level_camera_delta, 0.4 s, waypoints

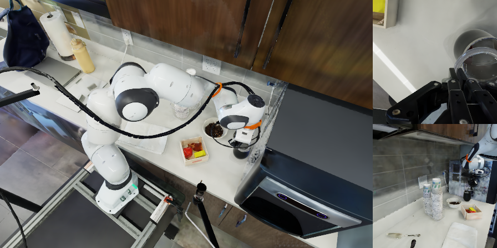R 261 945 518, -1 100 -2, 90 1 44, 7. Camera 1106, 0 82 57, 100 0 0

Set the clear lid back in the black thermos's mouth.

R515509513501503499493
